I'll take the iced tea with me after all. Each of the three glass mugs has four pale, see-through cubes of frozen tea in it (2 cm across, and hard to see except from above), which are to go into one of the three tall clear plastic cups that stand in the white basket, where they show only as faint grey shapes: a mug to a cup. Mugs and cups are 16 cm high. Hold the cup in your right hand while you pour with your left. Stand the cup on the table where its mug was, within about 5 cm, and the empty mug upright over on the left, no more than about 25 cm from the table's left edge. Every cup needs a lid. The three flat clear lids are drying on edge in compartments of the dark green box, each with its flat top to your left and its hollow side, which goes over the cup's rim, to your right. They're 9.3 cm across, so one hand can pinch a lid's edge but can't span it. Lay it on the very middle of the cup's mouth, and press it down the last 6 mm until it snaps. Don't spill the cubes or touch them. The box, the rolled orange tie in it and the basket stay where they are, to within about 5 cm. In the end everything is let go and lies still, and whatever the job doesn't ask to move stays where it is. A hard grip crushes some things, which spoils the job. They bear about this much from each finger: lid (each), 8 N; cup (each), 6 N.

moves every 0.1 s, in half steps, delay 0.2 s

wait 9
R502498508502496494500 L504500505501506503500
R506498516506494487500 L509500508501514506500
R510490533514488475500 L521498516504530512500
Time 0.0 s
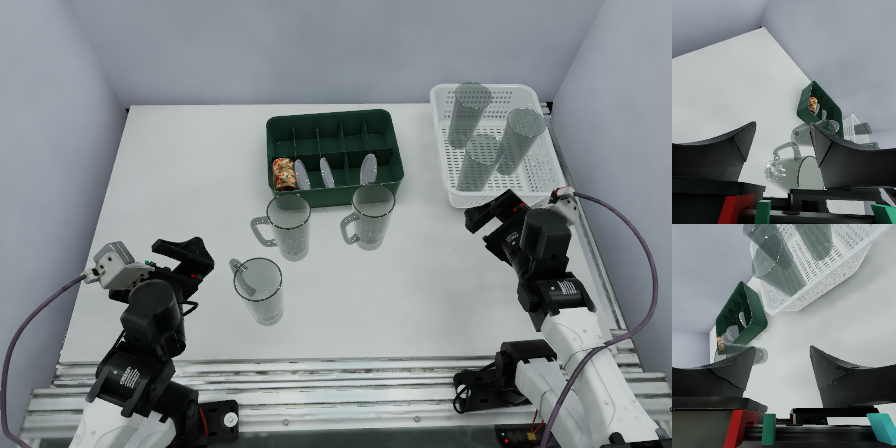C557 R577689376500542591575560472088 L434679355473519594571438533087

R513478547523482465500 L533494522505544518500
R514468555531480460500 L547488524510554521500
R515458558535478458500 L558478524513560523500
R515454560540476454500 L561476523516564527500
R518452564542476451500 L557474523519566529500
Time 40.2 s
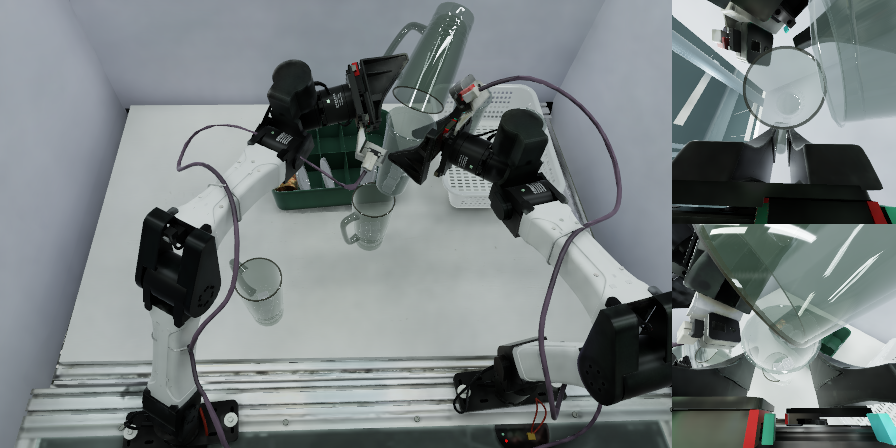C557 R533652393420507559560516579078 L534622407597485518503585553013

L470448506465502480490
L454454515460502476490
L439456524460502476490
L423470530463500476490
L416484533464500479490
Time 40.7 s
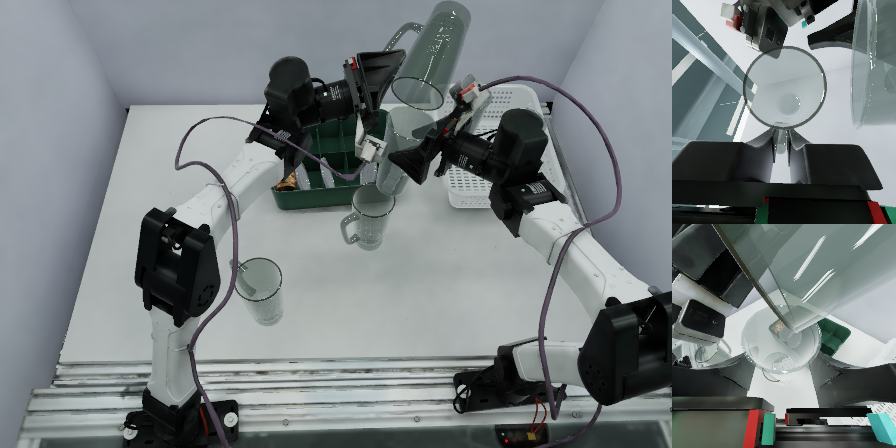C557 R533652393420507559560516579078 L532621408597483519510594534013

R501496503 L416496526465500480490
R501496503 L420514517463502483490
R499488509505506503500 L423530507459502485490
R496480517510510507500 L423530500458500487490
R484472521515516510500 L418514489462498485490
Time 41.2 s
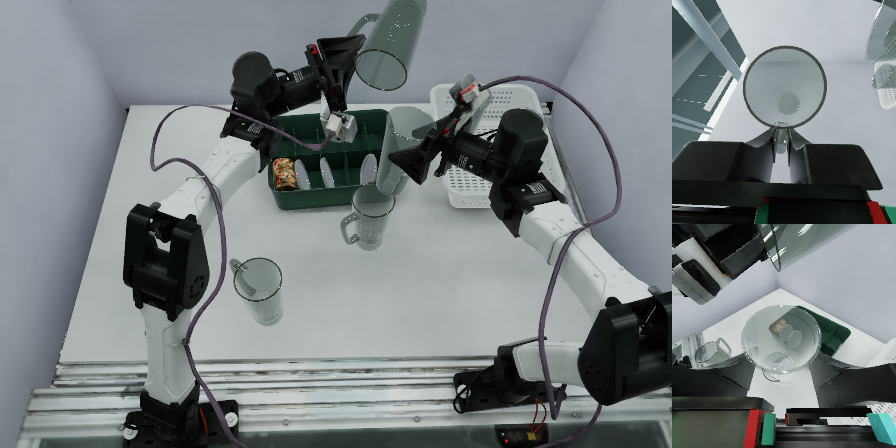C557 R533652393420507559560516579078 L517623418594478526520597511013

R471468522519518515500 L415494480468496484490
R452478519521518516500 L412484471473494482490
R444490520518520517500 L411484468473492482490
R447500523515520514500 L421490467477492485490
R446510524513520513500 L422502470471492486490
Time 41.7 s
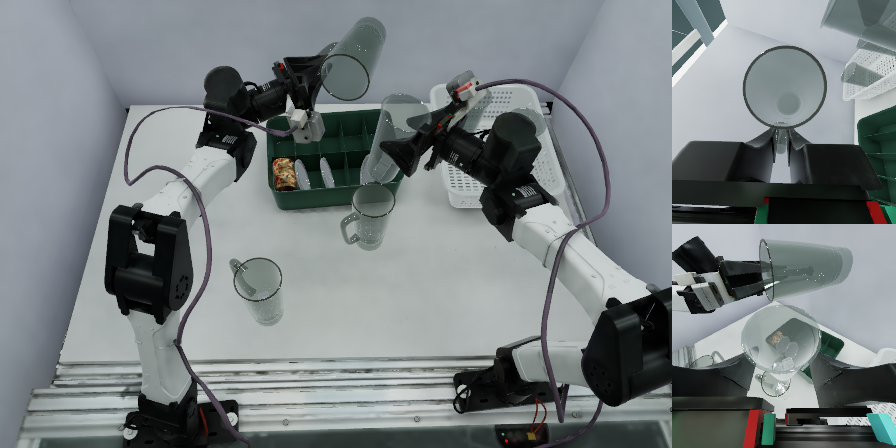C557 R528646395424497565564512576078 L502634422591482536526595483013

R447516523511520512500 L422514473468490486490
R449518519512518510500 L427522473468490486490
R447526511510516507500 L424528474467488488490
R450530508509516504500 L422530473466486487490
R456530505509514501500 L431526474469486489490
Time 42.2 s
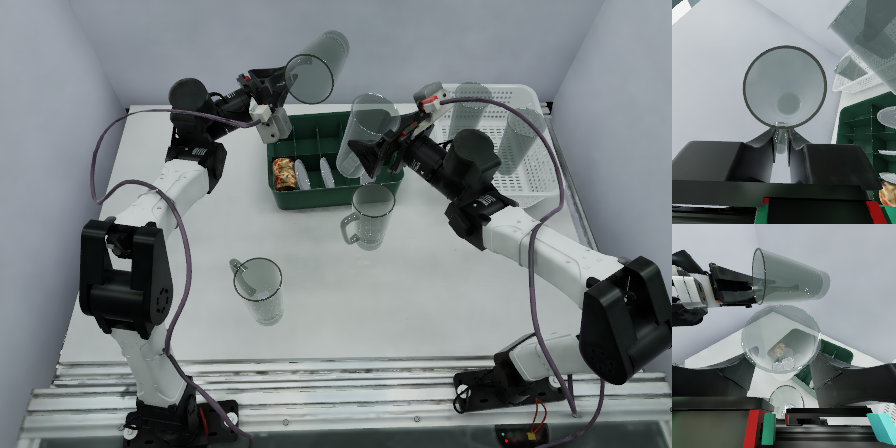C557 R515648397429488570569511572078 L487638420587483546534588467013

R455540499506512499500 L429530473467484488490
R457548496505512496500 L427538473464482489490
R459548493503510495500 L433544475463484490490
R457552489502508494500 L429552480461480491490
R463552487500506493500 L428556482459480490490
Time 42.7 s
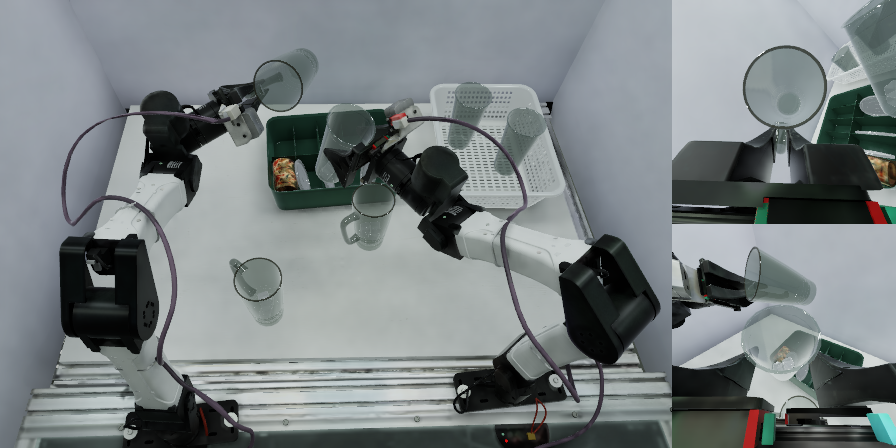C557 R505654396433486572572510569078 L473643418582487556542579456013

R462554485498506492500 L428562479457478489490
R460560481498504489500 L427566476457476489490
R460562481498504489500 L427568476457476489490
R461564479496504488500 L430568476457476489490
R463564480496504488500 L430568476457476489490
